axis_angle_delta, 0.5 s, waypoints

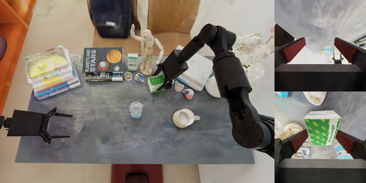R 601 -111 56, -9 34 -94, -97 -23 1, 77. L 373 309 76, 0 -74 -67, 100 0 0, 85. Camera 303 1 764, 33 -1 -94, -1 -100 1

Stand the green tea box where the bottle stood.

right position: 0.0 0.0 0.0; rotation: 0.16 0.93 0.32 0.1; gripper: 6.5
left position: 0.0 0.0 0.0; gripper: 8.6
